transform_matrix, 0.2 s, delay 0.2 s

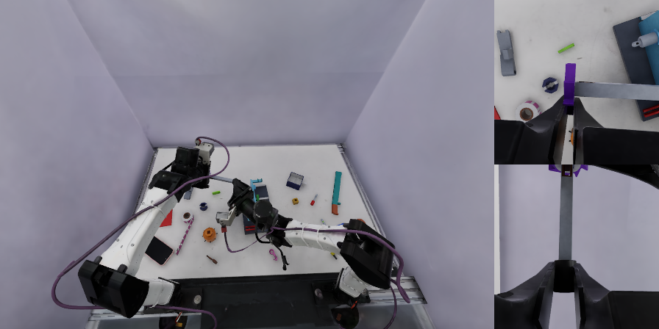R 344 72 252, 73 68 -3, 2 2 100, 20. L 369 184 249, 67 -22 -71, -29 -96 2, 8. Camera -55 41 878, 62 -2 -79, -4 -100 0
right matrix: -0.682 0.017 0.731 0.344 0.732 0.024 0.681 0.072 -0.006 1.000 -0.029 0.252; gripper: 0.020
left matrix: 0.682 -0.292 0.671 0.369 -0.192 -0.956 -0.221 0.184 0.706 0.022 -0.708 0.249; gripper: 0.008

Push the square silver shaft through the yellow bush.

right matrix: -0.682 0.016 0.731 0.344 0.732 0.026 0.681 0.072 -0.008 1.000 -0.030 0.252; gripper: 0.007
left matrix: 0.686 -0.289 0.668 0.368 -0.190 -0.957 -0.219 0.177 0.703 0.023 -0.711 0.249; gripper: 0.000
